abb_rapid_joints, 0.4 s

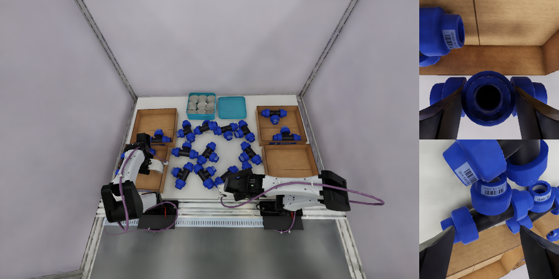R joints 79 70 41 -49 25 -30, 121 -135 78, 45 11 -89, 85 27 46, 75. L joints 9 71 44 -57 -27 102, 191 439 104, 3 45 -89, -100 5 -1, 55. Camera -159 -4 981, 49 5 -87, 1 -100 -5
T_ROB_R: MoveAbsJ [78.6,70.3,40.8,-49.3,24.8,-30.3], vmax, fine, tool0;
T_ROB_R: g_MoveTo 75.4;
T_ROB_L: MoveAbsJ [8.8,70.6,43.6,-57.2,-26.8,102.3], vmax, fine, tool0;
T_ROB_L: g_MoveTo 54.9;

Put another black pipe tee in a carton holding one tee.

T_ROB_R: MoveAbsJ [79.9,70.0,41.1,-49.4,26.5,-28.9], vmax, fine, tool0;
T_ROB_R: g_MoveTo 75.8;
T_ROB_L: MoveAbsJ [11.1,68.0,41.9,-56.5,-29.2,106.1], vmax, fine, tool0;
T_ROB_L: g_MoveTo 14.2;
